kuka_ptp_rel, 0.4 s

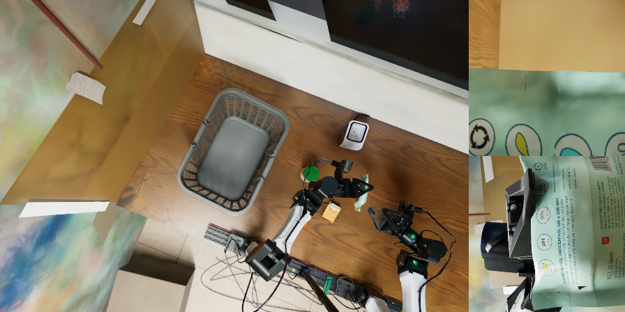R joints 0 75 45 31 -71 93, 323 -83 328, 33 94 -1, -3 0 -100, 96. L joints -20 92 60 22 46 -82, 386 -21 304, 40 -91 -12, 2 -12 99, 65. Camera 180 396 1390, 13 5 -99, 37 -93 0

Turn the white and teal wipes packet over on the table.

R: PTP_REL {A1 0.36, A2 0.12, A3 0.04, A4 0.05, A5 0.35, A6 -0.06}
R: GRIP(96.8)
L: PTP_REL {A1 0.11, A2 -0.58, A3 -2.00, A4 6.50, A5 0.41, A6 -5.34}
L: GRIP(54.6)
